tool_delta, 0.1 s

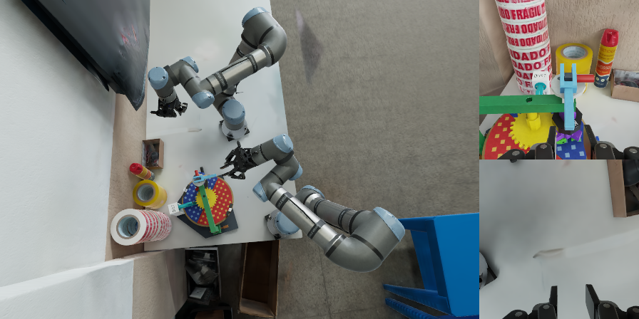R -310 1164 558, 0 100 -1, -100 0 9, 31. L -69 1106 249, -79 57 -23, -28 0 96, 30. Camera 1429, 0 96 26, 100 0 0

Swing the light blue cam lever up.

R497502496500500500501 L498502499500501501499
